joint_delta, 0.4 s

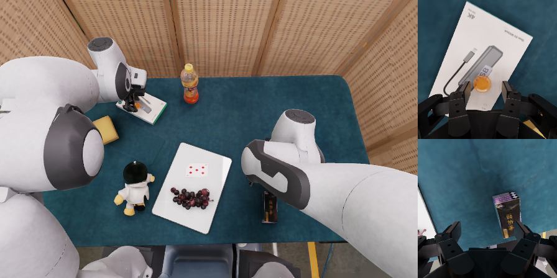R joints -3 -2 12 -154 7 130 -29, 307 -192 100, -37 3 -93, -22 -97 6, 76. L joints 1 32 7 -113 -7 144 53, 606 335 58, -1 0 -100, -100 -8 1, 46. Camera 169 -7 878, 35 3 -93, 10 -100 1

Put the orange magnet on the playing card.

R479504478506461470377501 L501520498511498516500501
